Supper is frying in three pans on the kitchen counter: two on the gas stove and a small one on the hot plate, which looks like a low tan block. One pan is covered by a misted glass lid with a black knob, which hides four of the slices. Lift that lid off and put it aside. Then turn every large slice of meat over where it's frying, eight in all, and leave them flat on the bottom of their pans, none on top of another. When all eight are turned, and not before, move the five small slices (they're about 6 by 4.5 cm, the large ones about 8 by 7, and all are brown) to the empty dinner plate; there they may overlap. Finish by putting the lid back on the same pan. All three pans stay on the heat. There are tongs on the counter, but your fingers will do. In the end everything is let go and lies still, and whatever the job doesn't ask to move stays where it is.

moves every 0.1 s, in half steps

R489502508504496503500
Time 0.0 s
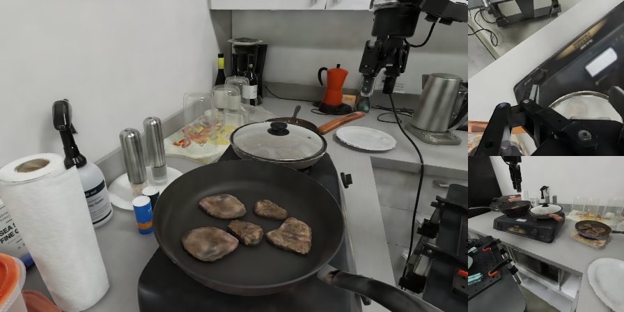C529 R574546388497599487420490441088e663444322

R475506516505492505500
R444512535513482510500
R415518551518474513500
R383524570525464518500
R360528584529456521500
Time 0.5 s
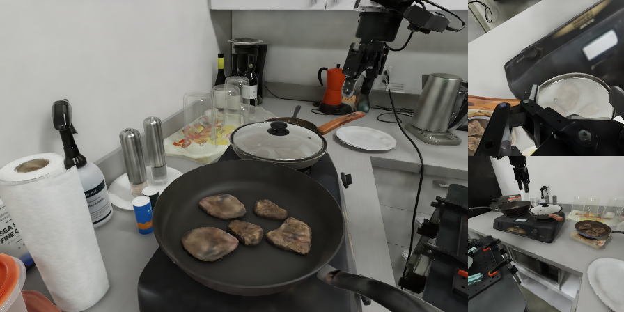C529 R562548395489599496428489431088e658443326

R349530595533452522500
R342532600535450522500
R351530595531454519500
R362528587530456517500
R391522571522466512500
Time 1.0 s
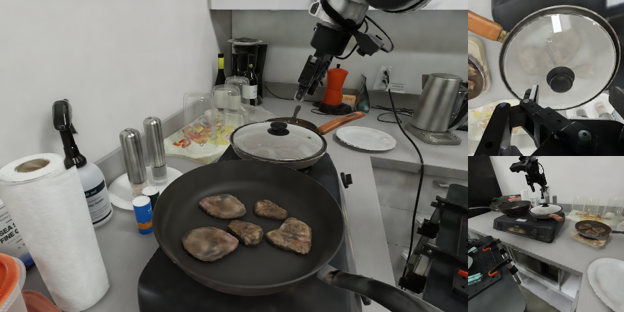C529 R538553410474596511451496413088e642444339

R414514555518474511500
R443504537511484506500
R464498522507490505500
R478492513504494503500
R485490508
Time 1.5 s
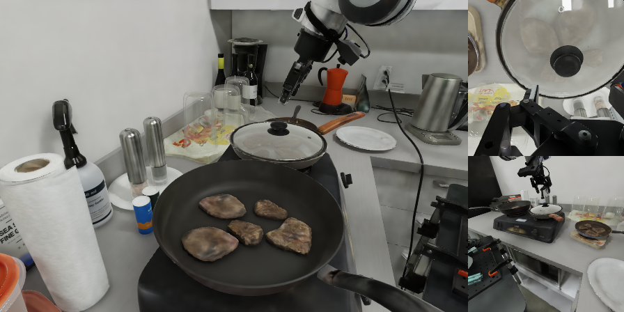C529 R531556415470595514457500409088e635445344

R487492506
R489492504
R491494505
R493498505
R497500504
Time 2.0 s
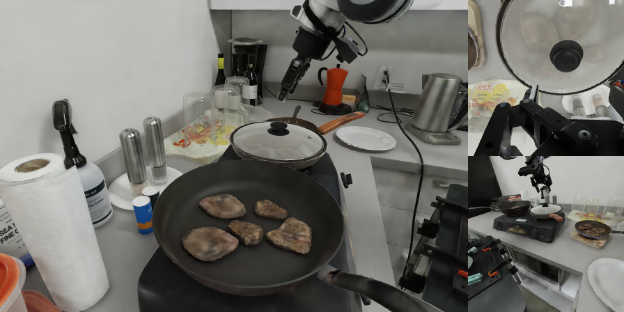C529 R529554415470594514459501409088e635445344

hold
hold
hold
hold
hold
R498508498
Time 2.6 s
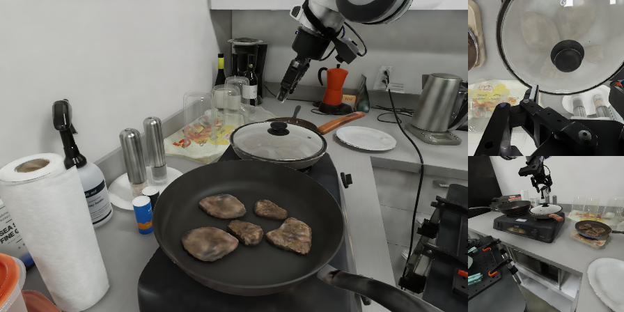C529 R529555416470594514459500409088e634446345

R498514500
R496534499
R494550499
R494566499
R496578497
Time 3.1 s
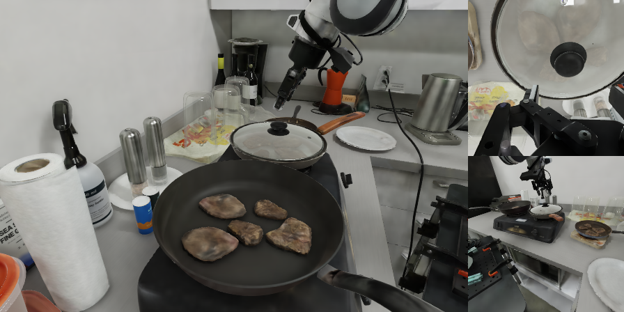C529 R528561416469594514459500409088e631447347

R499574496
R501568496
R501552494
R503538494
R503522492
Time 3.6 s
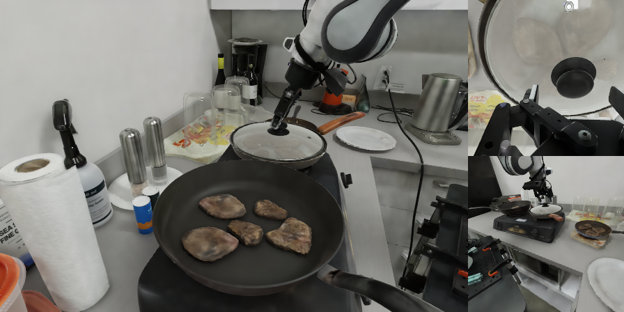C529 R527572417470594514459500409088e625450351

R503512492
R504506490
R504502490
R504500490500500502460
R504500490500500502460
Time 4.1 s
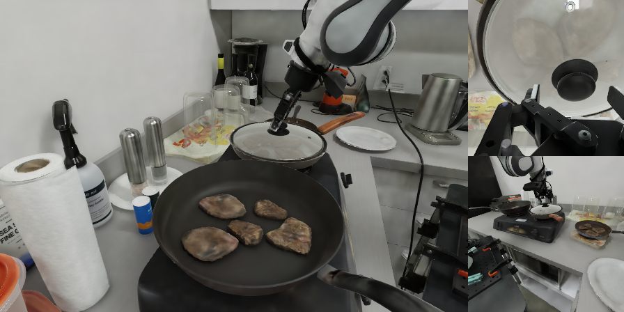C529 R527573417470594514459500409081e624450352

R504500490500500502460
R506500491500500500460
R505500493500500500460
R505498495500500500460
R505496497500500500460
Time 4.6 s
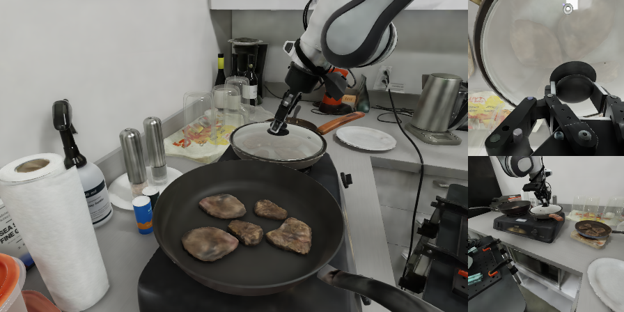C529 R527574416469594514459500409046e624450351

R505496497500500500460
R505486497500500500460
R505478497498500500460
R505446497
R504414499
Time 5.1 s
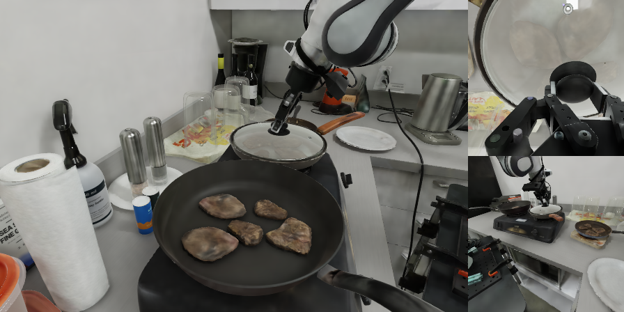C529 R527573415469594514459500409046e625449351

R502396500
R499388504
R497410508
R496438510
R496460512
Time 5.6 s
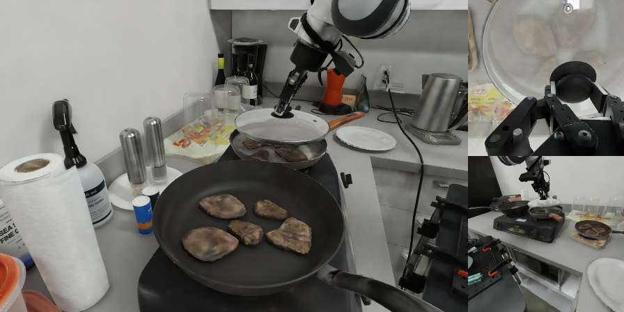C529 R528561414468594513460499408046e632446346

R496474513
R494478513
R493478515
R494478513
R494480511
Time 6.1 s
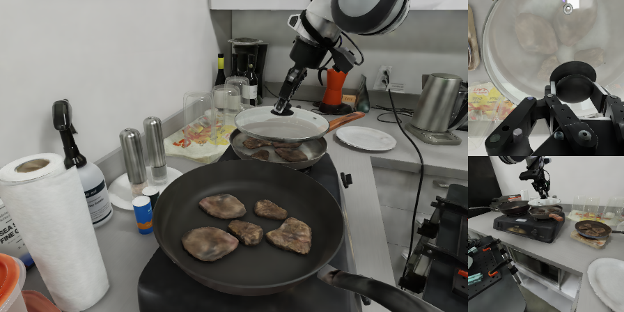C529 R528559415469594513459499409046e632446346

R497486508
R499494504
hold
hold
hold
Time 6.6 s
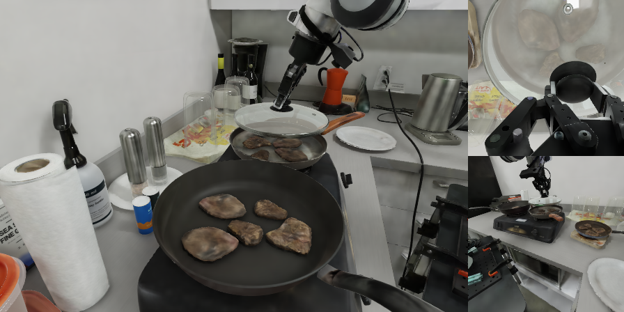C529 R527557416469594514459500409046e633446346

hold
hold
R498504498
R498504498
R498504498
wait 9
R506494511502498500490
R517488521502494500490
R537476545502488500490
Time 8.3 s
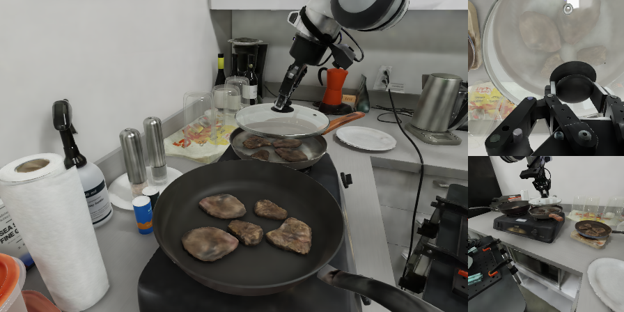C529 R529558417470594514459500409046e633446346

R558462564502482502490
R585452587500476502490
R603444602498470502490
R616448608496464501490
R620456611495462503490
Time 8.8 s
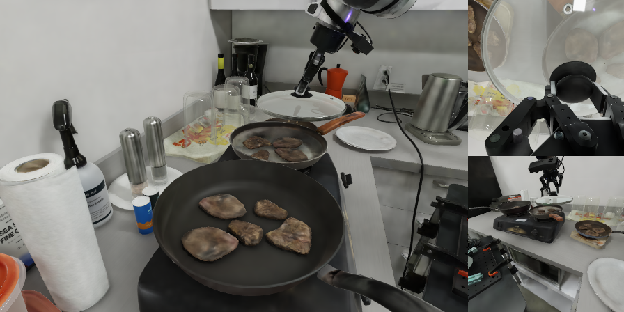C529 R546553435469595510473502404046e637446348

R620468611495460503490
R620478611497458506490
R615484612497456506490
R612490618497456506490
R607494623497456506490
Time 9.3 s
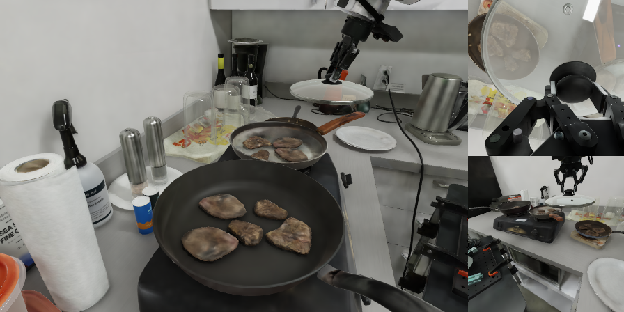C529 R573549456468595502497501400046e640447353

R605496627497458506490
R601500626497462506490
R599506624497464506490
R593518615497472508490
R590528608495478507490
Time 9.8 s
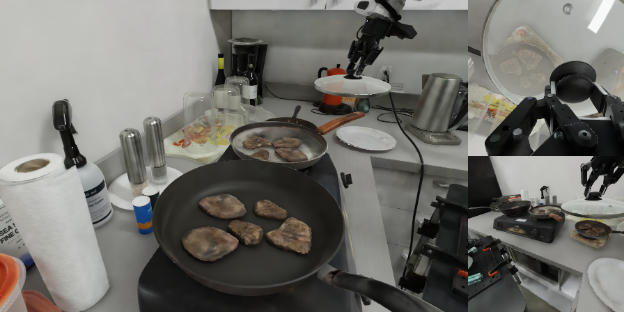C529 R598551477470595496516501401046e638452367

R578548592497484508490
R569564576497488508490
R550586553496492510490
R537602532496494510490
R522612504496496510490
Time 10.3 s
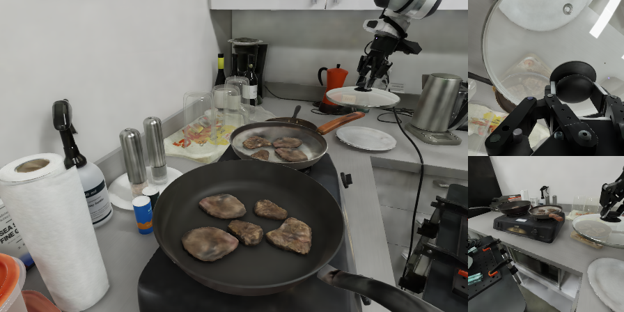C529 R613565487471595493521499402046e637460380

R510616486500498510490
R499612455500498510490
R491604430500498510490
R484592410500500510490
R482580400502500511490
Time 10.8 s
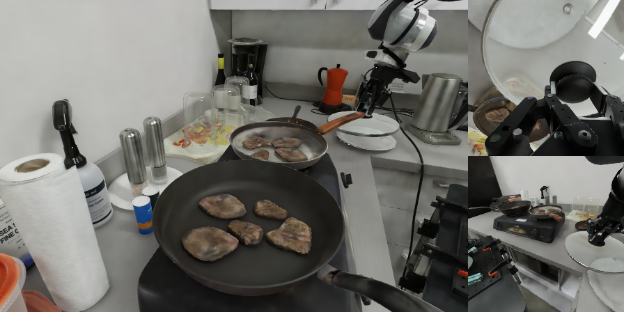C529 R615588479471595491522498402046e635463383

R479566393502500511490
R476552389502500511490
R474538390502500511490
R473530396505500509490
R473522406505500509490
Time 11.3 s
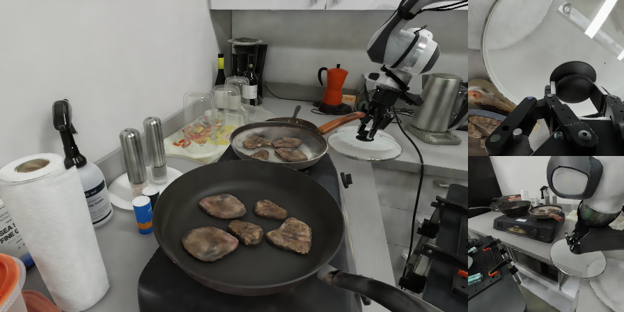C529 R613601462470595491523498403046e634461381

R474520415503502509490
R477514431503502509490
R479510444503502509490
R484504461503502509490
R486498471503502507490
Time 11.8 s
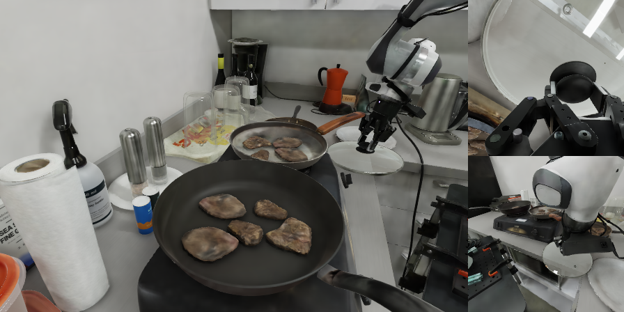C529 R610607453470595491522498403046e634460379

R487492480503500507490
R488488486503500507490
R488486486503500509490
R490486488503502509490
R490486488503502509490
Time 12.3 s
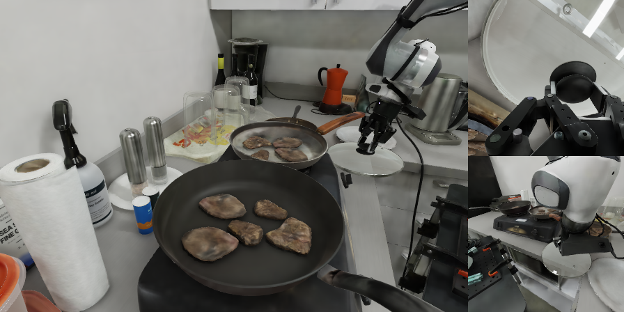C529 R610607452470595491523498403046e634460379

R490486488503502507490
R492486489503502507490
R495488491
R499492494
R502496498
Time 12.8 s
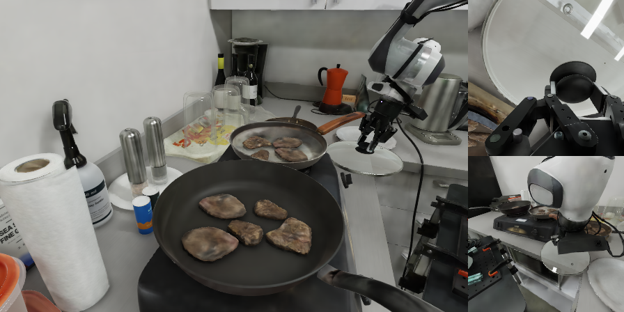C529 R609605450467594492522500402046e635459377

hold
R500504502
R497504504
R498504502
R499504504
R499504504
R501504504
R499504504
R499504504
R498508502
R496510501
R492516499
R490520498
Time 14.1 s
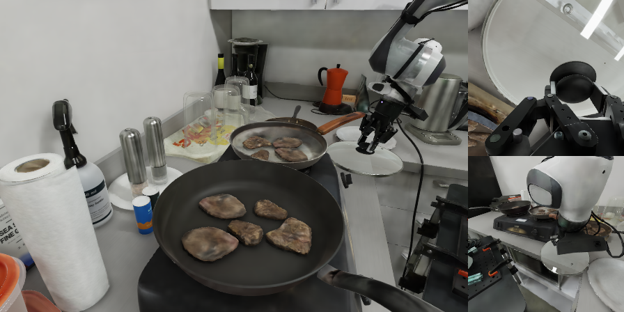C529 R608606450466594493521500402046e635459377

R488526498
R488532498
R492534501
R495534503
R497532506
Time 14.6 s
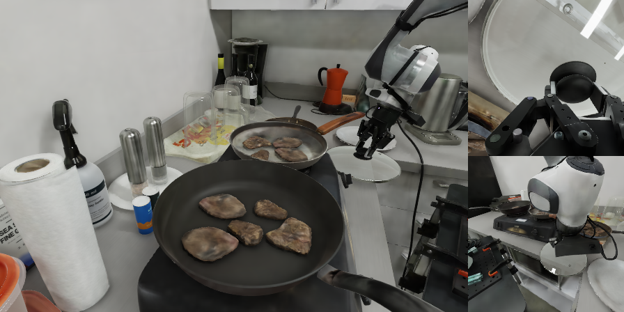C529 R607610449467594492521500402046e633461379

R499530508
R498524510
R498520510
R496514510
R497510508
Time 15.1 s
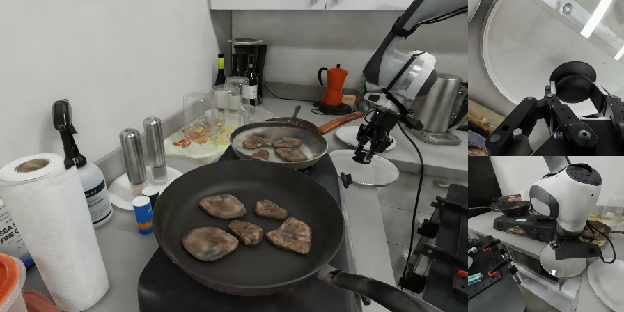C529 R607614449467594492521500402046e632463381

R497506508500498500540
R497504508500498500540
R499504508500498500540
R500506502500498500534
R503510496498498500526
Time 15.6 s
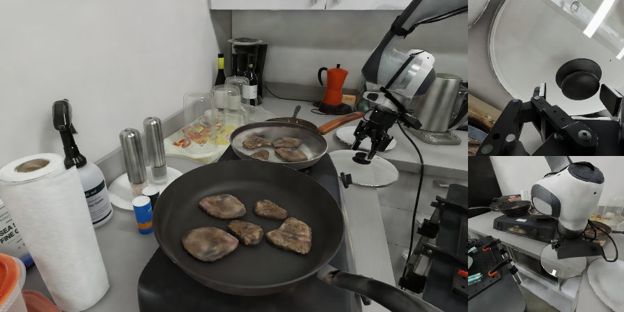C529 R606613451467594493521501402074e632463382

R503510492498498500517
R503510492498498500509
R503508494
R503506496
hold
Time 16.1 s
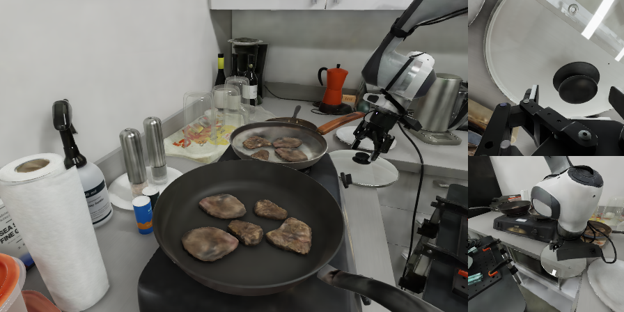C529 R607614450467594493522500402087e632463382

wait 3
R498488500
R498478500
R498448502
R495418503
R492372509
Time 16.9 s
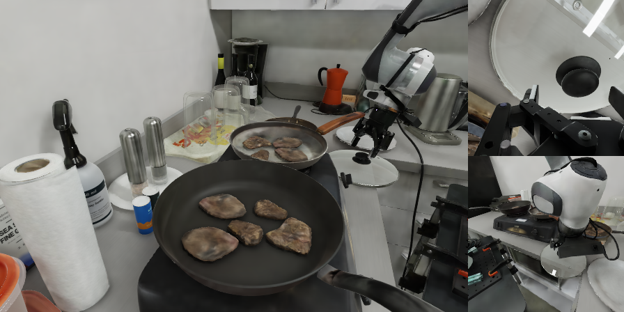C529 R606610451466594492524501403087e634461380

R490338511
R484312512
R480300513498506498500
R472304520498506498500
R467314527499506496500
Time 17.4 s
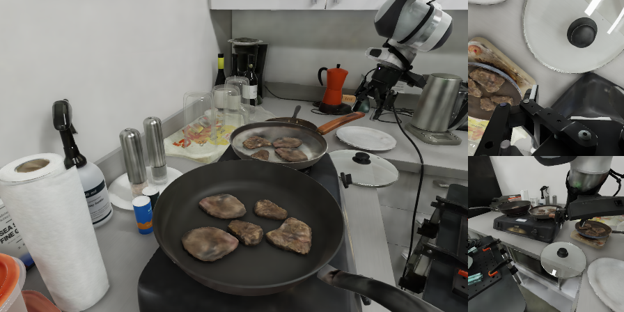C529 R602578457466594493524501403087e639451366

R454360545499506496500
R441402563497506493500
R427476583497506493500
R416534602495506491500
R408590617495506491500
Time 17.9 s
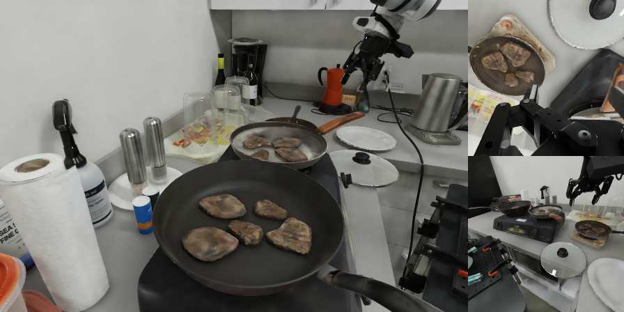C529 R591563469466594495522503402087e638453367

R401624623495506491500
R403628622497506493500
R407620619499508496500
R423590599500508498500
R438562581502508498500
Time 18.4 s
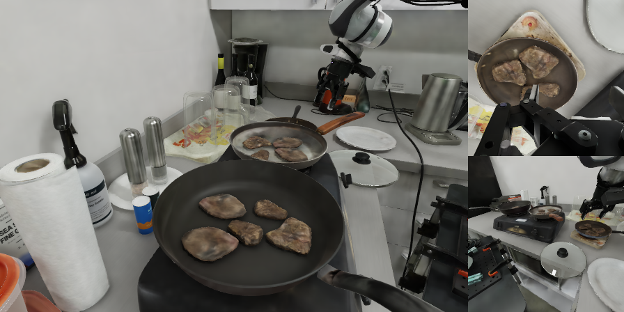C529 R577584485470595493522499402087e626469386

R456532556502508500500
R469510538502506500500
R478498523500506502500
R484494514
R487496506
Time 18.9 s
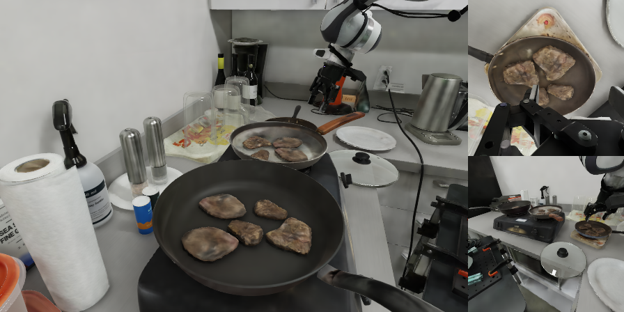C529 R574586491470595494521500402087e624475391

R489498504
R491500503
R494500501
R496500501
hold
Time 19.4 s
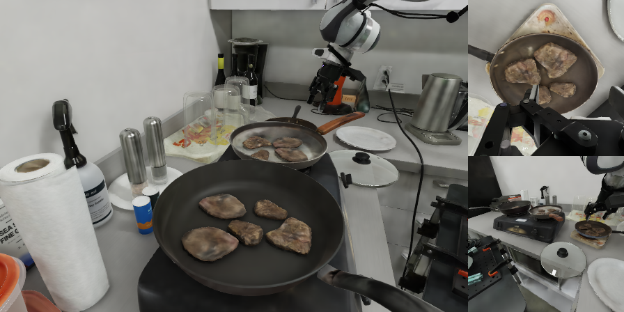C529 R573586491469595494519499402087e624476391

hold
hold
hold
hold
hold
R500506500501508504500
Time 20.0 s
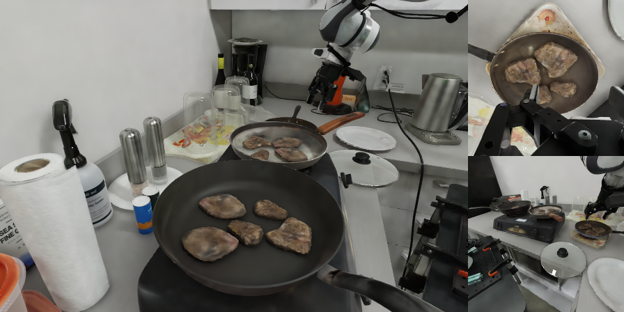C529 R572586491469595494518499402087e623476391

R495510503503514509500
R487524508502532523500
R482536513503546533500
R477556515504554539500
R475570514503556541500
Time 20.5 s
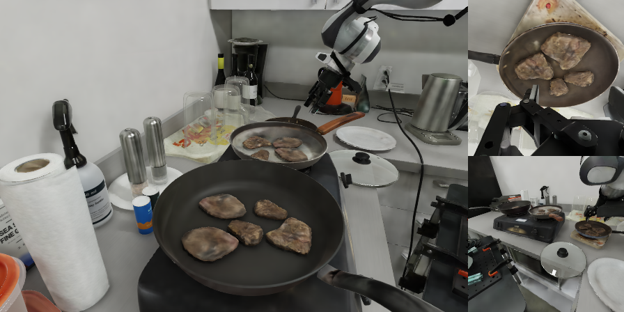C529 R568591494452588503494500400087e624477393

R480580509503544531500
R483586505504532523500
R487580504504518511500
R489574502505508505500
R495558505506502501500
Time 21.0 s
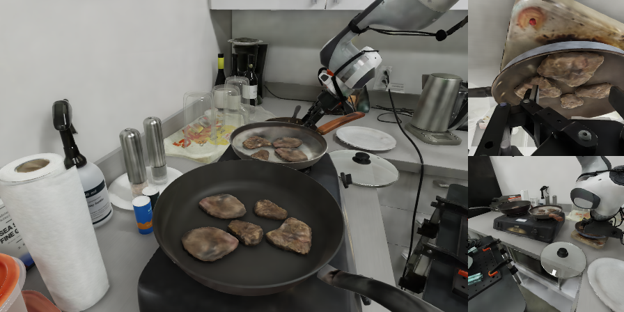C529 R564606494444582511477497403087e625484397

R496546510508500501500
R498534512508500501500
R500526512508500501500
R500518510506498501500
R500512510506498501500
